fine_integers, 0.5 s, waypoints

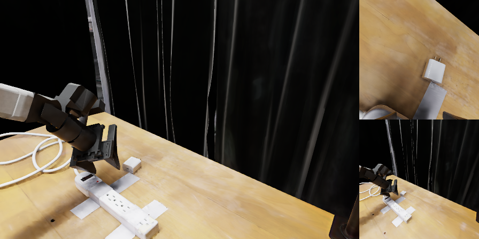R 557 61 54, 60 7 -79, 49 -81 30, 73. Camera 278 -422 456, 70 56 -43, 63 -78 1
55683,6084,5381,27148,8978,9466,7334

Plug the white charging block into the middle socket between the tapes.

62911,6182,5727,26913,2834,18008,7359
